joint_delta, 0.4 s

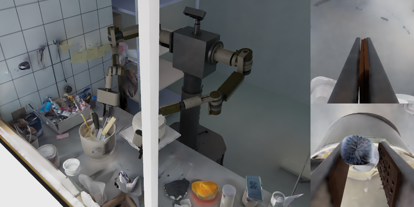R joints -4 72 -69 -103 -73 34, 675 -196 244, 28 8 -96, -31 95 -1, 27. L joints 14 89 -37 -85 63 -60, 705 138 115, 19 -20 -96, 39 -88 26, 0. Camera 1584 1051 1366, -61 -55 -56, -67 74 0

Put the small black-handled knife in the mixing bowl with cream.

R499513524510496488473 L502499499502498500500
